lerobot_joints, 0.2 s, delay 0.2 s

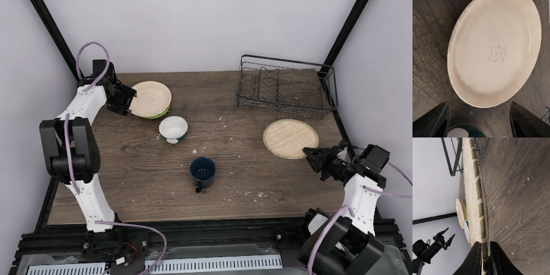R joints -43 52 29 -38 -61 32, 232 -319 154, 77 48 -42, -35 -23 -91, 6. L joints 3 111 90 -39 16 -63, 484 281 127, 49 -24 -84, 73 -41 55, 49. Camera -152 34 860, 54 -3 -84, -5 -100 1
{"right_j1.pos": -42.6, "right_j2.pos": 51.8, "right_j3.pos": 29.0, "right_j4.pos": -38.4, "right_j5.pos": -61.1, "right_j6.pos": 31.7, "right_grip.pos": 7, "left_j1.pos": 3.1, "left_j2.pos": 111.3, "left_j3.pos": 89.9, "left_j4.pos": -38.9, "left_j5.pos": 15.8, "left_j6.pos": -63.1, "left_grip.pos": 56}

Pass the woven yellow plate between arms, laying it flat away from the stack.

{"right_j1.pos": -59.5, "right_j2.pos": 73.5, "right_j3.pos": 31.0, "right_j4.pos": -62.9, "right_j5.pos": -65.5, "right_j6.pos": -15.7, "right_grip.pos": 0, "left_j1.pos": 3.8, "left_j2.pos": 113.5, "left_j3.pos": 90.6, "left_j4.pos": -41.8, "left_j5.pos": 15.4, "left_j6.pos": -62.0, "left_grip.pos": 56}
